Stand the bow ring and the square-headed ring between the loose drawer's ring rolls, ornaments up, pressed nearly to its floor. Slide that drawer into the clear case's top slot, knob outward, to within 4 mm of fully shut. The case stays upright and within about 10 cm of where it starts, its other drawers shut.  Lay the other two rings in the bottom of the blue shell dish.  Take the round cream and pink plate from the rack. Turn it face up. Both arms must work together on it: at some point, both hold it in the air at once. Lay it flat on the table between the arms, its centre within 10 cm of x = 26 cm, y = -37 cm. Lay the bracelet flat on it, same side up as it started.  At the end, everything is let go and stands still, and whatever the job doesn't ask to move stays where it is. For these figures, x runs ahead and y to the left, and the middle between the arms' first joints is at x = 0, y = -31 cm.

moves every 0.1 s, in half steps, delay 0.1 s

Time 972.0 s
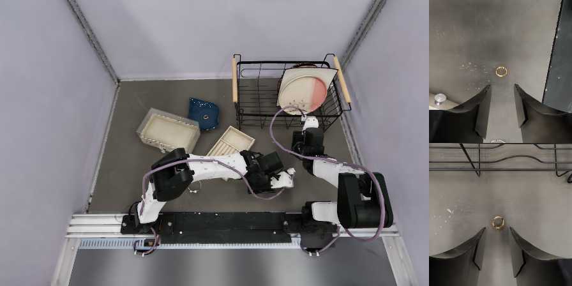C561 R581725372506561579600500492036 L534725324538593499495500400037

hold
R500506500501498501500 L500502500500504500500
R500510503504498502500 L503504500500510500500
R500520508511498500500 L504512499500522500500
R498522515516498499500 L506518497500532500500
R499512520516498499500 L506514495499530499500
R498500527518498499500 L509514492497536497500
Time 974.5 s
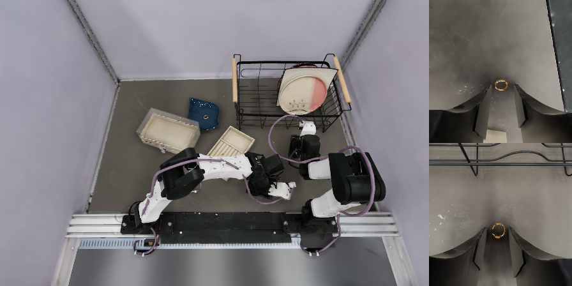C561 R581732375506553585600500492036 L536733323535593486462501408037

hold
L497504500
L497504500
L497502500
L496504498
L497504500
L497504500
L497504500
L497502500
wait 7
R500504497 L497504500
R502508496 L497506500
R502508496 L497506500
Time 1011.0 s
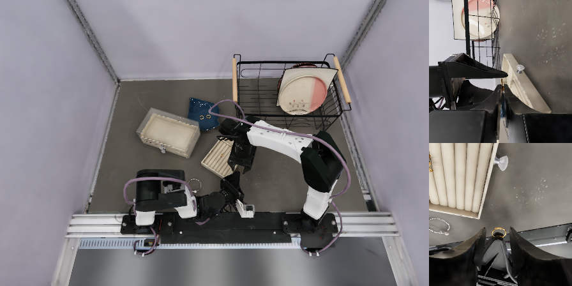C561 R516717339503600502594498466038 L517714334576518563496597477006

R517510545 L497508500
R515508549 L497506500
R511502547 L499504499
R506490536505496506500 L499502501496498498495
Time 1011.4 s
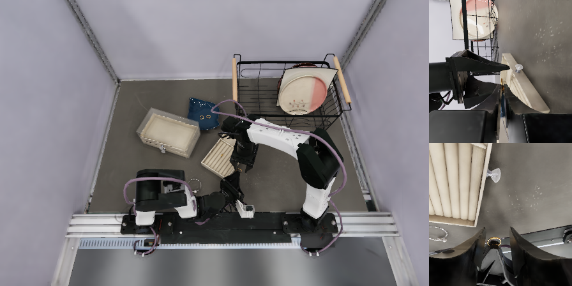C561 R519720342505600499593495464038 L517714334575520563494597476006

R507482526507498507500 L497500506493496498495
R526474517507504507500 L495496510487490495495
R544466509508508506500 L497490514481486491495
R567456498507514505500 L496478520474478486495
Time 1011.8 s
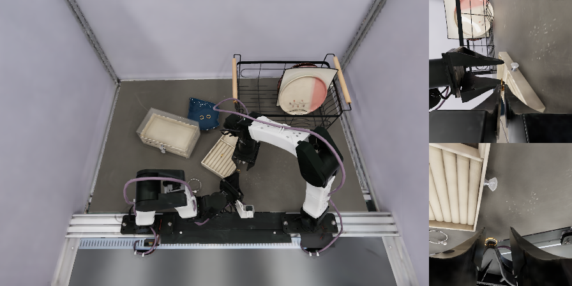C561 R521720344506600498593494463038 L516717334574523563492596473006

R579446495508518506500 L495472524471474483495
R570450496508516506500 L492476524472476485495
R577458489506516503500 L488488525471476489495
R580464483503516503500 L483496526466474490495
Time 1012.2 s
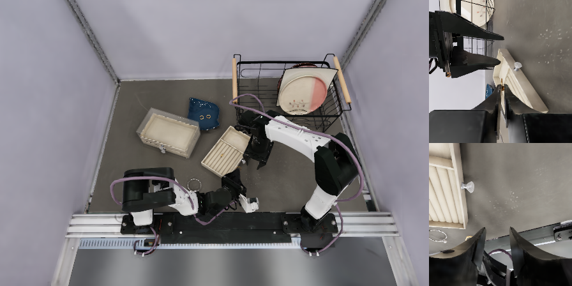C561 R531715344503600501589497454038 L517713337569526567502592462006

R574470483501514501500 L486494524471476492495
R573470484501514501500 L486488524467472487495
R566470486503512503500 L485490525464470487495
R554478485501508501500 L482490528460468486495
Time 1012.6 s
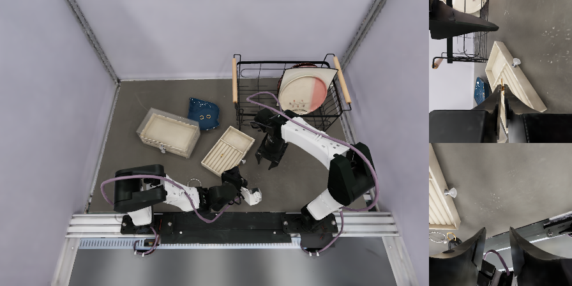C561 R542712342504600501583497445038 L516713340562534570510586450006

R544480486501506501500 L480488532457464486495
R524484491 L478492529455464484495
R514490492 L479494525454466485495
R509492495 L479498522454468485495
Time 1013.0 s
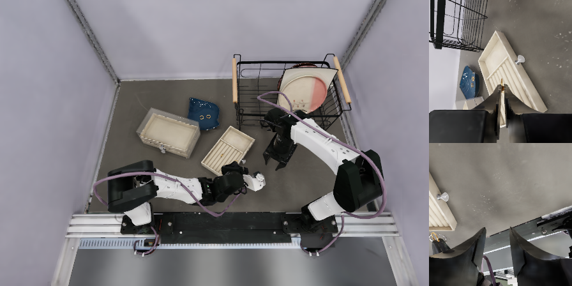C561 R548710341504600500581497441038 L514711346551545574527573437006

R507490496 L482500519451470485495
R506490497 L484498518451470483495
R506490497 L485500516451470483495
R506490497 L485504514450470484495
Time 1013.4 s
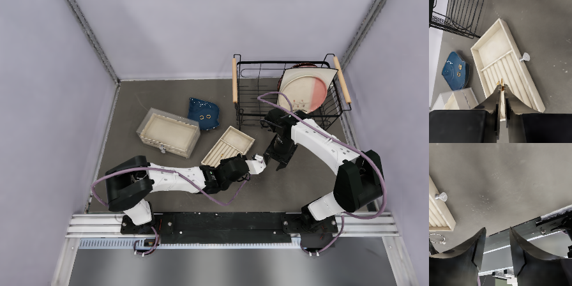C561 R548710340504600500581497441038 L512710351543555572541559430006

R504494499 L485508511451470485495
L487516509450470487495
L486526508448470488495
L486532508448472488495
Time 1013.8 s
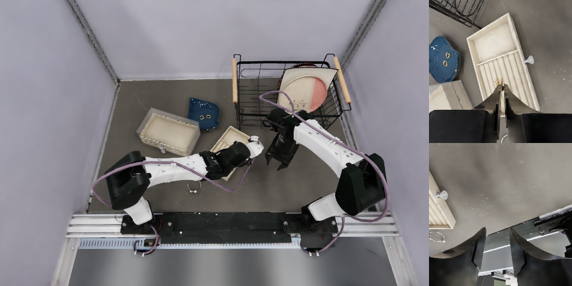C561 R549709340503600502581498442038 L510709356536566565558538429006

L486532508448470488495
L488530508450470487495
L491530508448470485495
L493532504454474485495
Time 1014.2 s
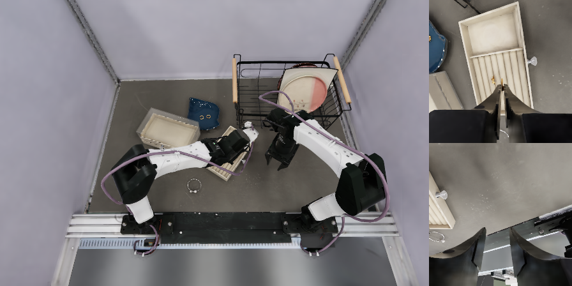C561 R549709340503600502582498442038 L509712359531576557570522432006

L493532498459480489495
L496530493466484490495
L500524492475490491495
L503520494479492492495
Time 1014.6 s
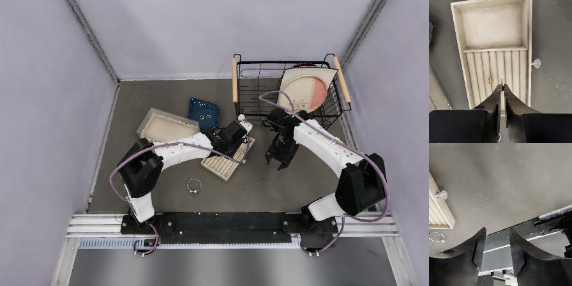C561 R549709340503600502582498442038 L507717361528583547578508438006

L501516499483494494495
L501512499487496495495
L503512497490496495495
L503510497493498495495
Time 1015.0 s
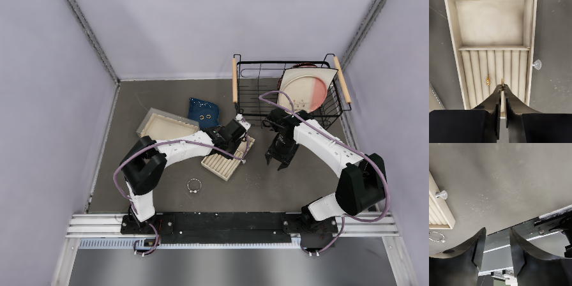C561 R549709340503600502582498442038 L507720361528586543581503441006

L503508497493500495495
L503506497494500497495
L501506499496500496495
L501504499
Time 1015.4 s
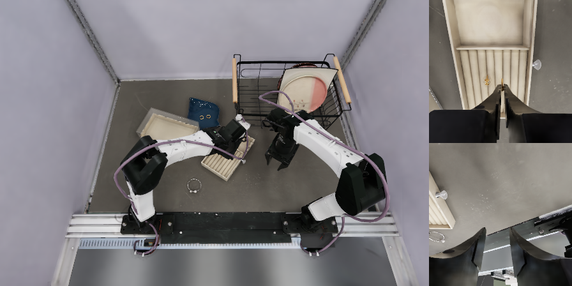C561 R549709340503600502582498442038 L507721361528586542581502441006

L501504499
L501504499
L501504499
L501504499
L500504497
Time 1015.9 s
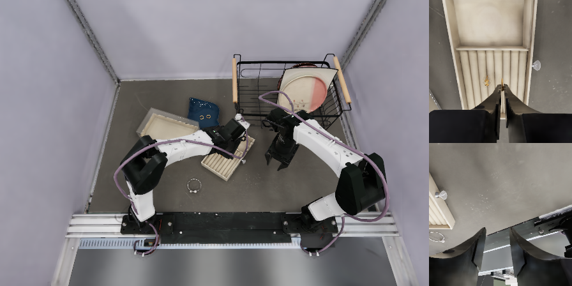C561 R549709340503600501582498442038 L507720361530586542581500442006

L497504497
L496504498
L496504498
L497502497
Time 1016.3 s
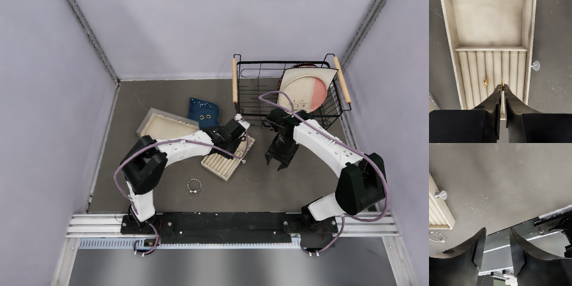C561 R549709340503600501582498442038 L507721361530586542581500442006

L499502499
L499504499
L500506500
L500512500
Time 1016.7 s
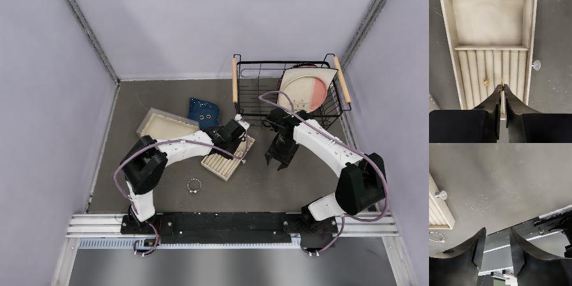C561 R549709340503600501582498442038 L507721361530586541581500442006

L500516500
L501518501
L501518501
L503516503
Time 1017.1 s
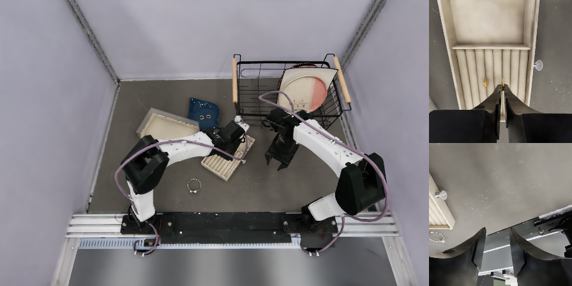C561 R549709340503600501582498442038 L507723361529586541581500442006

L501514501
L501512501
L500512500
L500516500
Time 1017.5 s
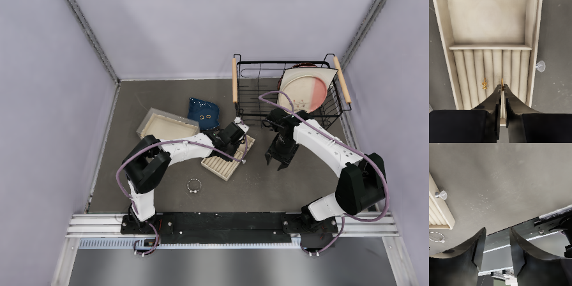C561 R549709340503600501582498442038 L507725360529586541581500442006

L500518500
L500516500
L499518501
L497518500
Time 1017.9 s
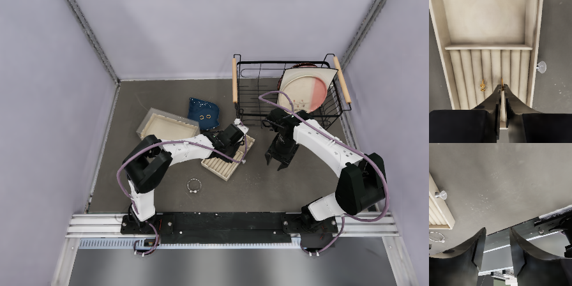C561 R549709340503600501582498442038 L507727360530586541581499442006

L497518500
L497516500
L496520498
L496520498
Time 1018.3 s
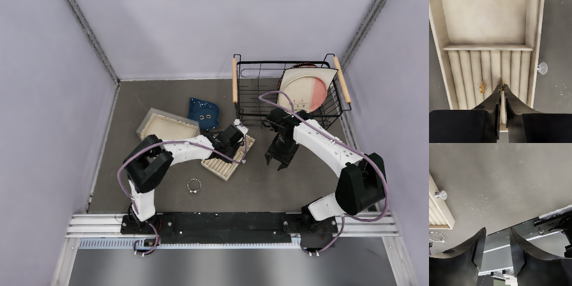C561 R549709340503600501582498442038 L507728360531586541581499442006

L494518497
L493520495
L493520495
L493518495
